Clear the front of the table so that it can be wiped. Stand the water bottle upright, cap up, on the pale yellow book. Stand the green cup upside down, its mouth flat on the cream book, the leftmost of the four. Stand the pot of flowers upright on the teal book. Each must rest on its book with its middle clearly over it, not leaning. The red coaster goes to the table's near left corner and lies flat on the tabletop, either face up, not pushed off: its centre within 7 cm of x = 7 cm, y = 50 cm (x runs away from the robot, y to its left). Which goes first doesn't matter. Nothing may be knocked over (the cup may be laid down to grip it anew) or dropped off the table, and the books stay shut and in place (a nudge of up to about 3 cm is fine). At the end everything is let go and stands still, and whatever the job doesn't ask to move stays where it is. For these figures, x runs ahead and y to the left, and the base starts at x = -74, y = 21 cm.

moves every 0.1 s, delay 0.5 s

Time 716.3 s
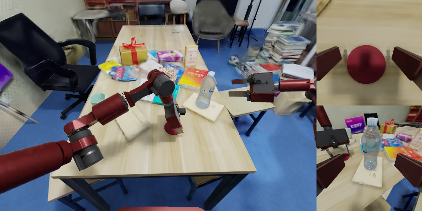C545 R583612386417536542545500589091e644627289 L525650364537593501504500400092e437602319 E500545

L500504500e504506495
hold
hold
hold
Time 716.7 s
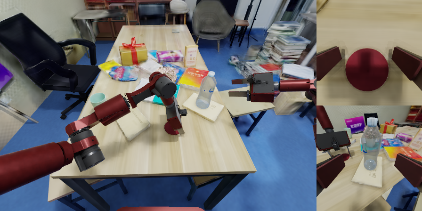C545 R583612386417536542545500589091e644627289 L527652365538593501504500400092e438602318 E500545

L500501500
L500502500
L500502500
L500500500
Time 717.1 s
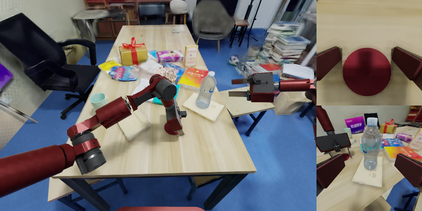C545 R583612386417536542545500589091e644627289 L527655365538593501503500400092e439604317 E500545

L500500500
L500500499
L499498499
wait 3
L495500500
L490500500
L489500501
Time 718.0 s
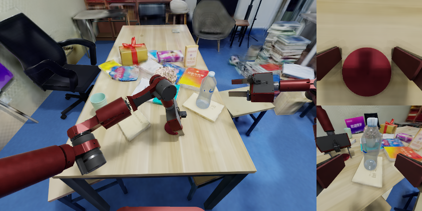C545 R583612386417536542545500589091e644627289 L527655365538593501503500400092e438605316 E500545

L491500500
L495500500500500500460
L498500500500500500460
L500500500500500500460
L500500500500500500460
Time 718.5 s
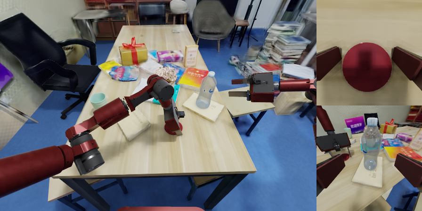C545 R583612386417536542545500589091e644627289 L524655365538593501503500400092e437606317 E500545

L500499500500500500460
L500494500
L500489500
L500488499
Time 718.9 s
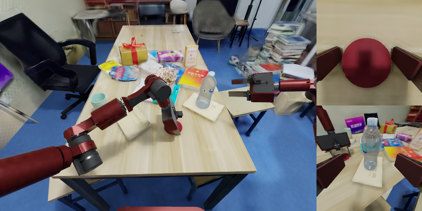C545 R583612386417536542545500589091e644627289 L522655365538593502504500400089e435607317 E500545

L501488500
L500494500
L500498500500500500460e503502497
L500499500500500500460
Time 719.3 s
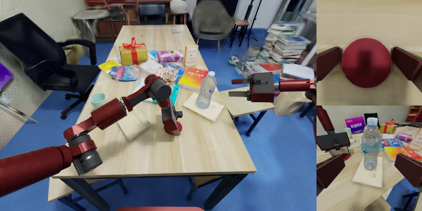C545 R583612386417536542545500589091e644627289 L522655365537593501503500400089e435607317 E500545

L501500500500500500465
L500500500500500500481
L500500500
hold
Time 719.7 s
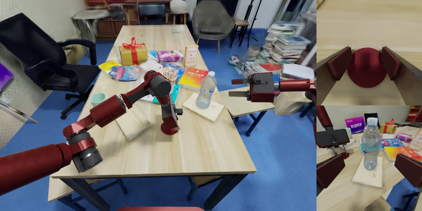C545 R583612386417536542545500589091e644627289 L522651365537593501504500400044e435605318 E500545

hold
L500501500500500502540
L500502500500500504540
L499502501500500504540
